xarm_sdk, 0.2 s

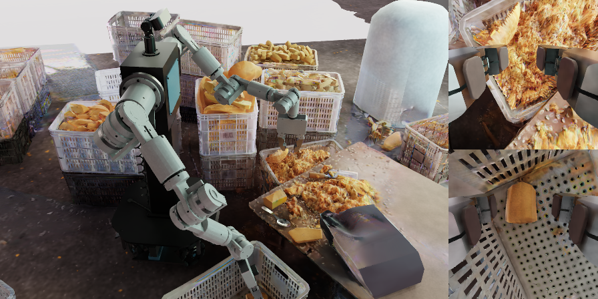R 485 -360 120, 28 14 -95, 33 -94 -4, 101. L 636 406 401, 4 34 -94, 99 -12 0, 57. Camera 456 -1499 1675, -9 82 -56, 99 10 0
right.set_servo_cartesian([485.5, -360.4, 120.0, -177.3, -18.4, 18.6])
right.set_gripper_position(848)
left.set_servo_cartesian([635.7, 406.3, 400.5, 179.8, -20.0, 83.1])
left.set_gripper_position(477)

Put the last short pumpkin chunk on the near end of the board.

right.set_servo_cartesian([470.0, -352.5, 102.8, -176.8, -18.1, 18.4])
right.set_gripper_position(845)
left.set_servo_cartesian([635.8, 406.3, 400.5, 179.8, -20.0, 83.1])
left.set_gripper_position(523)
